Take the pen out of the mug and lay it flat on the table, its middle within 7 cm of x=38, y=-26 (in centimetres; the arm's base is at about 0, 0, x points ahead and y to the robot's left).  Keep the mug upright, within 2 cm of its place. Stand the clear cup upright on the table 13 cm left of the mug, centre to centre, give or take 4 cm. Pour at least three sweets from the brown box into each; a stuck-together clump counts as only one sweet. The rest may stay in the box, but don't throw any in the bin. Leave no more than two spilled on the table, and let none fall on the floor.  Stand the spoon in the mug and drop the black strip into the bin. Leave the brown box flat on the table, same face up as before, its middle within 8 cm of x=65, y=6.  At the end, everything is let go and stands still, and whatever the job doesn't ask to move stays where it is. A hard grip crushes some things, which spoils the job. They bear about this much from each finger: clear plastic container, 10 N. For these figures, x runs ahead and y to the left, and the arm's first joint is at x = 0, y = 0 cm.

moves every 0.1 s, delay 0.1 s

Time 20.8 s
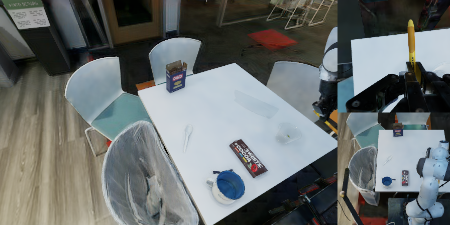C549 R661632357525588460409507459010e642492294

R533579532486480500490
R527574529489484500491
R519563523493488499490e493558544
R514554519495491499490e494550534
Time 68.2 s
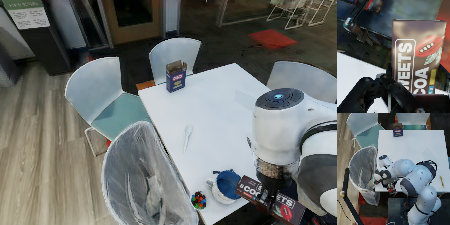C549 R573626280535589470431503428064e626482262

R487500502488500493490
R489502500491500496490
R492504497495500501490
R496506495499499505490
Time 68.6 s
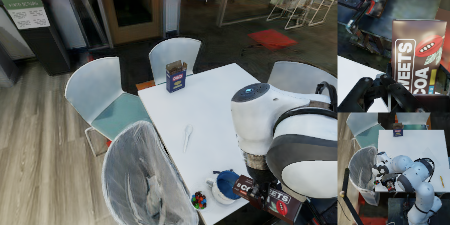C549 R571627281540585466431504428064e622484265

R496504495499499505490
R497503495499499504490
R498500494498499503490
R497499495498500503490
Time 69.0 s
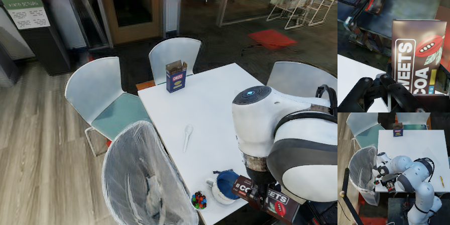C549 R571628281538586467431503428064e622484265

R497498496497500503490
R497498496497500503490
R497498496498500502490
R498499498
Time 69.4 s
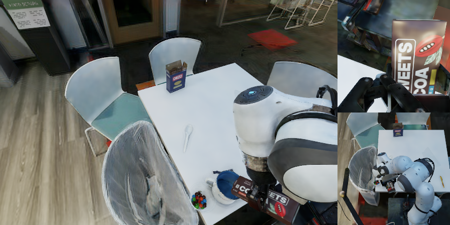C549 R571628280537587466431501428064e622484265

hold
hold
hold
hold
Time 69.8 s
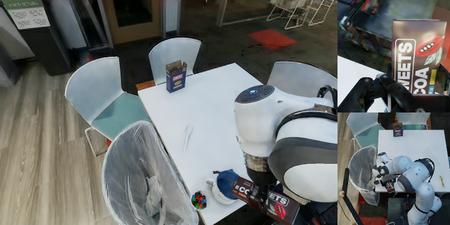C549 R570628280536587465431500428064e622484265

hold
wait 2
R500498505
R500496511501500501490
R500494528503500503490
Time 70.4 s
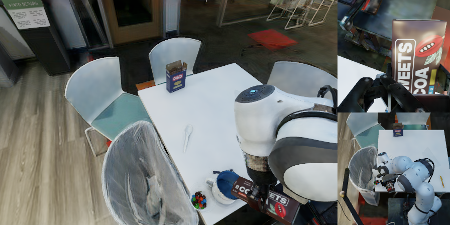C549 R570628280536587465431500428064e622484265

R500492544504499505490
R501498562506499506490
R502505575507499506490
R502513582508499506490
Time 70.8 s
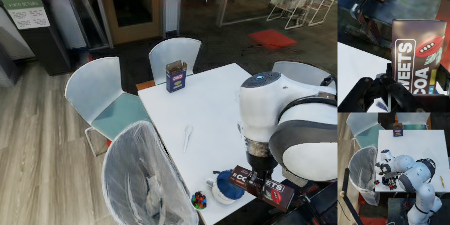C549 R570626294529591469430499429064e624484267

R501519584508499506490
R499525584508498506490
R498528584508498505490
R498530584508498505490
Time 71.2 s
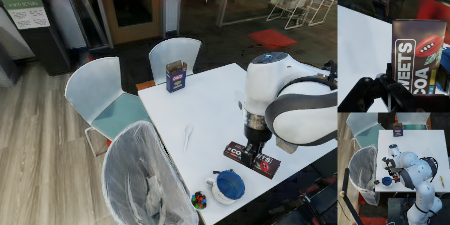C549 R572630317520595477430498429064e624486273

R498530585507498505490
R498530585507498505490
R498530586507498505490
R497531586507498505490
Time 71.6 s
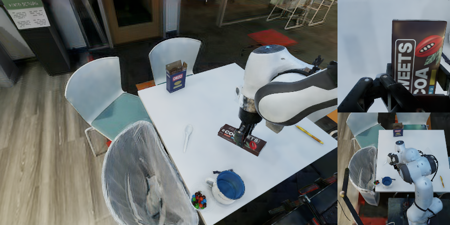C549 R572636340513598486430499429064e620491282

R496532585507498505490
R496533585507498506490
R495533585506499506490
R495537580505499506490
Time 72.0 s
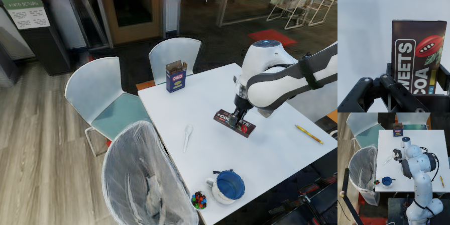C549 R573641363506600495430501428064e618499291

R494541575505499506490
R492549558503499505490
R491555542502499504490
R490556524500499503490
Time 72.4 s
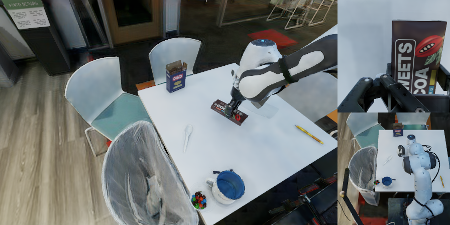C549 R574648380502600500431502428064e616507300

R490554514
R490543508
R491534506
R492523506
